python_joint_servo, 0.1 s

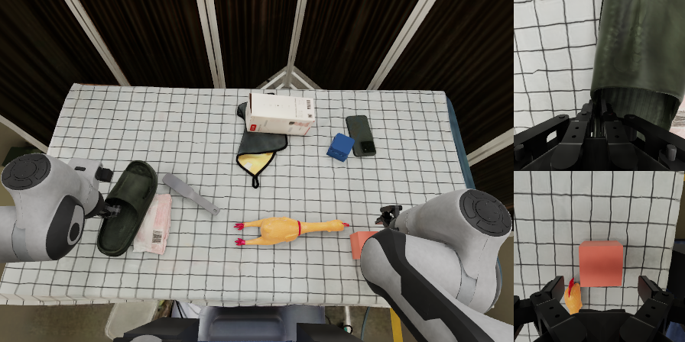R joints -11 -20 -4 -169 -3 149 31, 317 -328 134, 0 0 -100, -100 -4 0, 85. L joints 9 -1 12 -159 17 159 -35, 364 395 89, 0 11 -99, -7 -99 -11, 6. Camera 216 -13 835, 36 0 -93, 4 -100 1
right.servo_j([-0.189, -0.355, -0.072, -2.948, -0.050, 2.595, 0.532])
right.gripper.move(0.085)
left.servo_j([0.161, -0.025, 0.215, -2.777, 0.302, 2.783, -0.618])
left.gripper.move(0.006)

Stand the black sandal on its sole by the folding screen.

left.servo_j([0.239, 0.059, 0.289, -2.741, 0.271, 2.834, -0.579])
left.gripper.move(0.000)
